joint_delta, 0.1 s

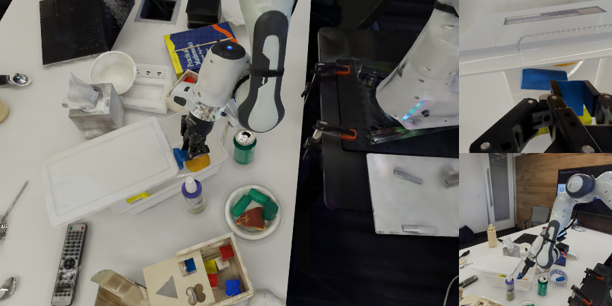R joints -10 54 16 -126 -12 198 -20, 559 140 70, 32 27 -91, -50 86 8, 29. Camera 410 547 894, 3 -45 -89, -100 -8 0

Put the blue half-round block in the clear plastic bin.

R524522487529509502499471
